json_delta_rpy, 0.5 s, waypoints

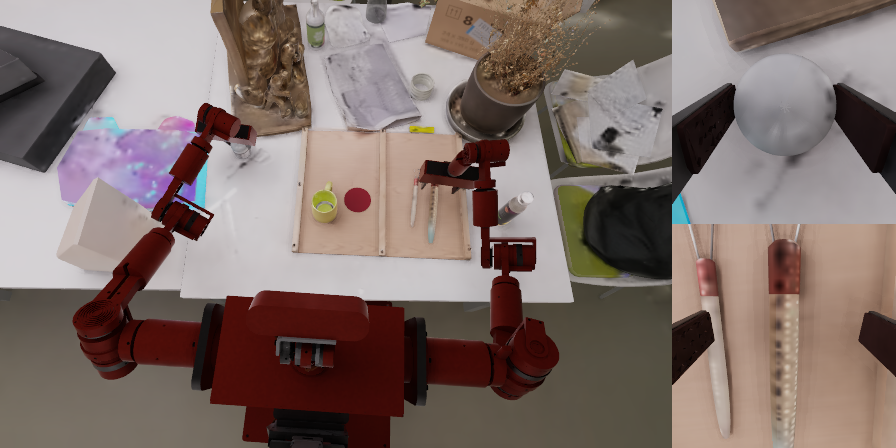R 529 -346 58, 15 -1 -99, -9 -100 0, 93. L 647 318 54, 29 -3 -96, -10 -100 0, 60. Camera -2 -32 1166, 33 1 -94, 6 -100 1

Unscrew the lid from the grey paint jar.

{"right": {"position": {"x": -2.1, "y": 0.3, "z": -3.1}, "rotation": {"roll": -0.1, "pitch": 0.3, "yaw": 0.0}}, "left": {"position": {"x": -0.3, "y": 0.2, "z": 4.9}, "grip": 0.21}}
